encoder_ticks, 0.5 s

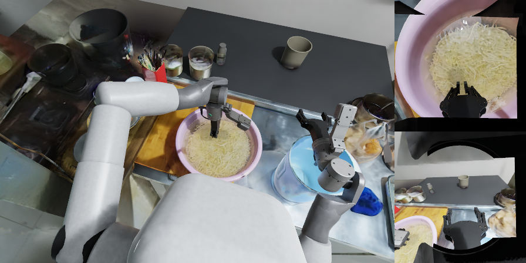R joints 11 9 3 -115 9 52 9, 575 -219 256, 95 16 -26, 17 -99 -1, 72. L joints -98 17 124 -67 -52 36 -52, 498 86 59, 0 -12 -99, -100 -4 1, 14. Camera 47 30 861, 47 15 -87, 32 -95 1
2173,2152,2087,739,2145,2643,2152,72,930,2243,3462,1280,1453,2462,1456,14

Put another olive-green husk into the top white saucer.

2173,2152,2087,739,2145,2643,2152,72,941,2240,3464,1287,1456,2452,1461,1
